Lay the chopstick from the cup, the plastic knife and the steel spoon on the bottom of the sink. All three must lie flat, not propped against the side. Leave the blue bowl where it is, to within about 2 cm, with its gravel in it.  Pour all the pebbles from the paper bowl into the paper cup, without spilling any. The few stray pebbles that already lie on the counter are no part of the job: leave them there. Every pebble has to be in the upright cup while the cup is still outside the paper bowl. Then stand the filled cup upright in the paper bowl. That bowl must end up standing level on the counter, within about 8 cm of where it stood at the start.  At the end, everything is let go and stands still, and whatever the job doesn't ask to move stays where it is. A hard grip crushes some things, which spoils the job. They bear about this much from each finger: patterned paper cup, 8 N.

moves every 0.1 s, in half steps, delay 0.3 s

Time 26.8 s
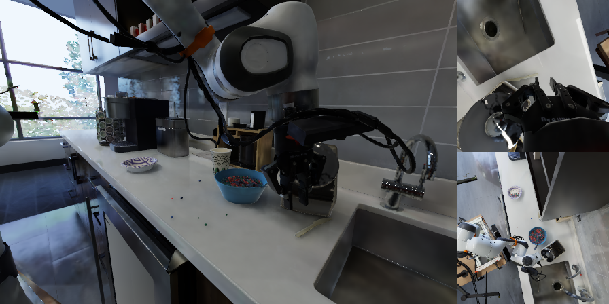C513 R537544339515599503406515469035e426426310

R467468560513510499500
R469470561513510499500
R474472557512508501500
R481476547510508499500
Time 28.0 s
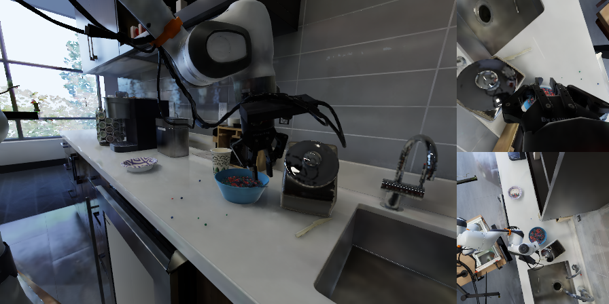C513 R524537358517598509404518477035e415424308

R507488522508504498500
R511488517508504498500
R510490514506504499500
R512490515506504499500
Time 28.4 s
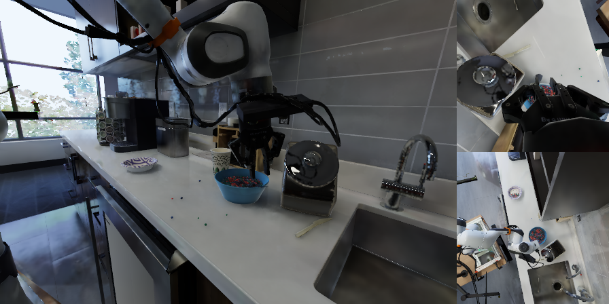C513 R523537360517598509404518477035e414424308

R513490513506502499500
R513490513506502499500
R512490511
R513494506
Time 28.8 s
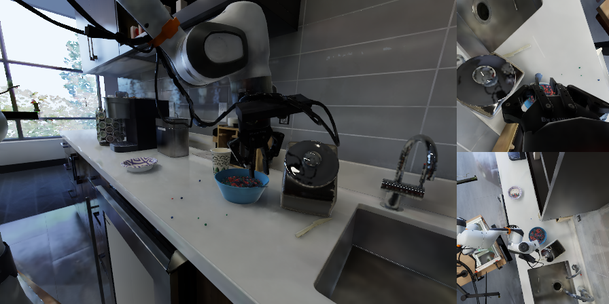C513 R523537360516598510404518479035e414424308

R509498504
R507502500
R504504501
R503506499
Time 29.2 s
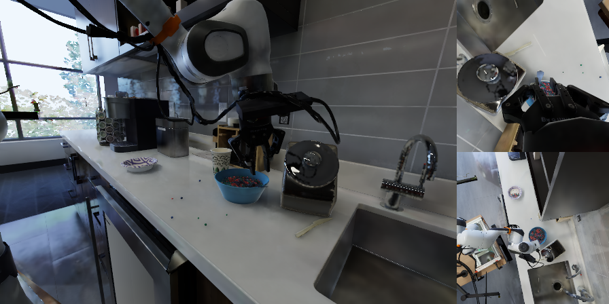C513 R524535362517598512404519480035e414424308

R503506499
R503504499
R503504499
hold
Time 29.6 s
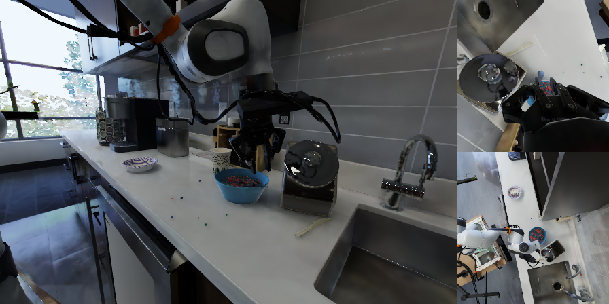C513 R524535362517598512404519480035e414424308

hold
hold
hold
hold
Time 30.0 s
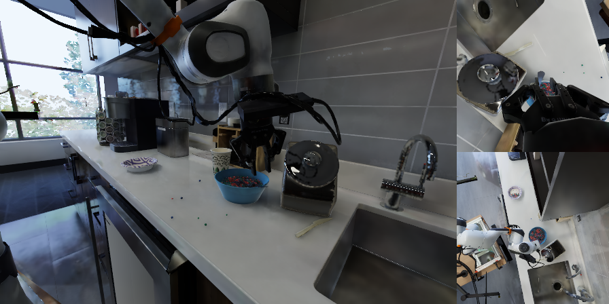C513 R524536362517598512404519480035e415424308

hold
R504520505
R506536509
R506538509
R506544509500498500500
R506542506
R504536505
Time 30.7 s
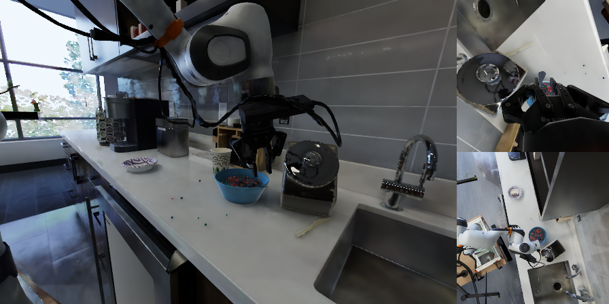C513 R525538362517598512404519479035e417425309

R502528504
R501522503
R501520503
R499518502
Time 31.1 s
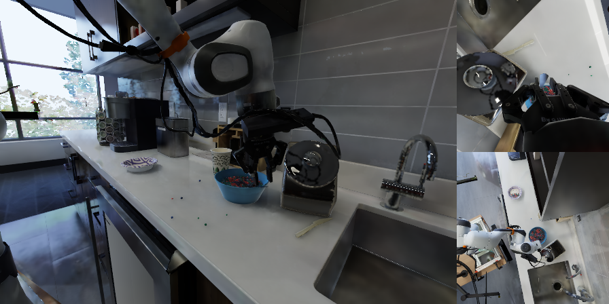C513 R526544363517598512404519479035e421425311

R499518502
R499518502
R499518502
R497514501
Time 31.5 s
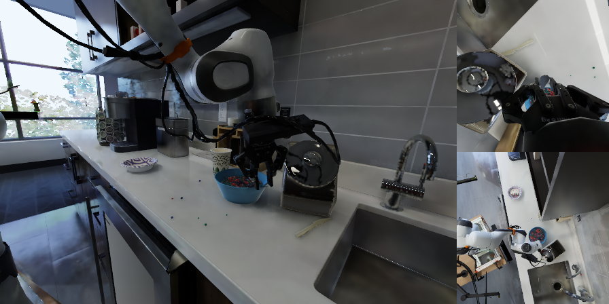C513 R527547364517598512404519478035e423426312

R497508501
R497504501
hold
hold
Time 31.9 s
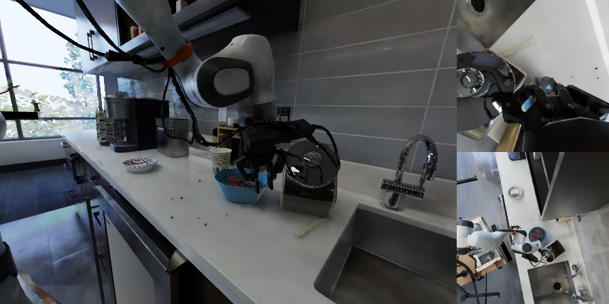C513 R527549364517598512404519478035e424426313

hold
R496500499
R497502498
R497502498
R497502498
R497500498
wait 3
R498498499500500500466
R498498499500500500466
R498498499500500500468
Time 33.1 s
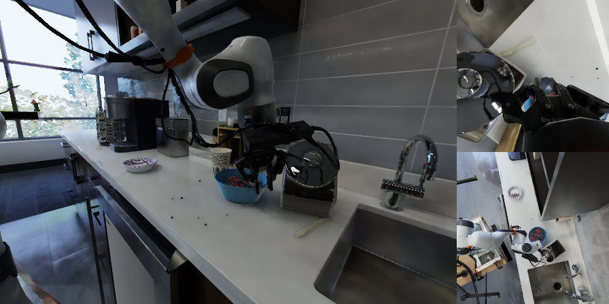C513 R527549364517598512404519478035e425426313

R498498499500500500478
R498498499500500500479
R498498499500500500479
hold
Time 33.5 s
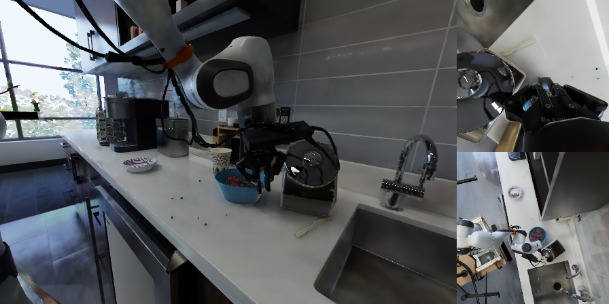C513 R527549364517598512404519478021e424426313

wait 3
R497480501
R496464499
R491434499
R485410497
R485410497
R488418497
R492448497
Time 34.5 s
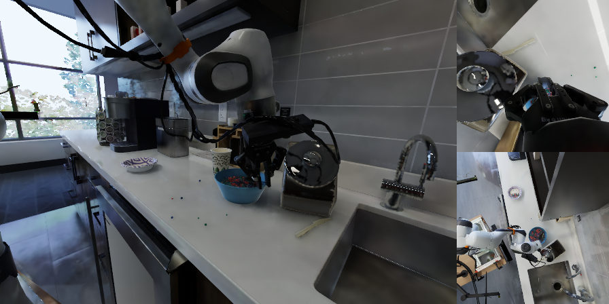C513 R526543364518598513405521478021e420425311

R497474498
R501492498
hold
R506502499
